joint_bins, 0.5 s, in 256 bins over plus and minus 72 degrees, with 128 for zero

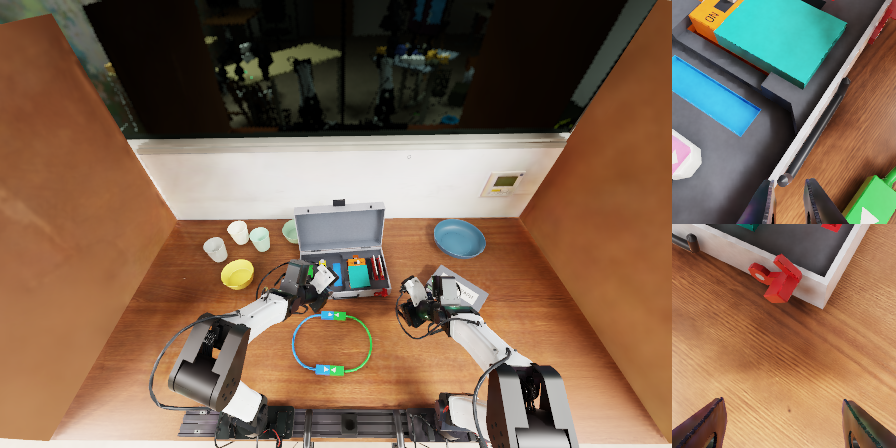R joints -1 75 34 -17 -25 -26, 299 -181 77, 48 42 -77, 56 -82 -10, 52. L joints -19 90 44 -3 23 25, 344 65 89, 44 -58 -69, -78 -62 1, 15. Camera -75 20 878, 68 2 -74, 1 -100 -2

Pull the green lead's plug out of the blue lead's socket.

141 153 145 124 107 88 141 155 137 141 70 156 209 38
